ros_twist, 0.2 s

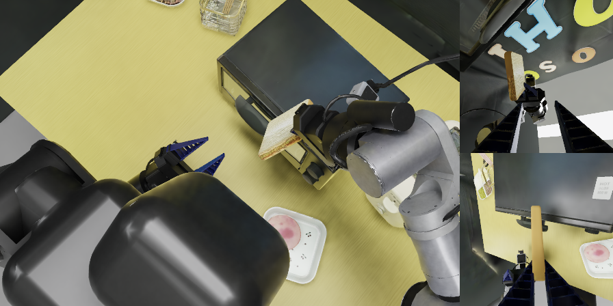R 365 22 325, 13 51 -85, 5 -86 -50, 15. L 259 136 243, 84 -30 46, -3 81 59, 48. Camera 75 -67 1178, 21 18 -96, 65 -76 0

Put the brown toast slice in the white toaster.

right_twist: {linear: {x: 0.091, y: -0.118, z: 0.026}, angular: {x: -0.27, y: -0.29, z: -0.22}}
right_gripper: {position: 0.000}
left_twist: {linear: {x: -0.047, y: 0.138, z: 0.020}, angular: {x: 0.00, y: 0.00, z: 0.00}}
left_gripper: {position: 0.048}
